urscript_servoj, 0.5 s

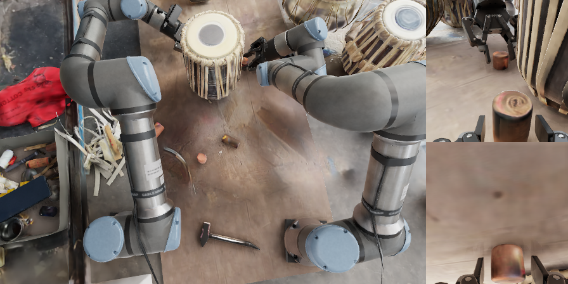R joints -75 -133 -97 -23 130 114, 664 -94 22, 5 67 -74, -100 7 0, 54. L joints -80 -151 -51 -116 38 -214, 723 80 32, -33 -85 -41, -93 36 0, 57. Camera 74 0 989, 26 2 -97, 3 -100 -1
servoj([-1.3173, -2.3271, -1.6956, -0.4070, 2.2620, 1.9924]) # right
rq_move(99) # right
servoj([-1.3975, -2.6426, -0.8973, -2.0305, 0.6697, -3.7428]) # left
rq_move(90) # left

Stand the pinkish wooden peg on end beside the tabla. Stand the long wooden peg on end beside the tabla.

servoj([-1.3447, -2.1858, -1.7772, -0.5065, 2.2672, 1.9348]) # right
rq_move(69) # right
servoj([-1.3531, -2.5897, -0.8657, -2.0996, 0.7762, -3.6333]) # left
rq_move(64) # left
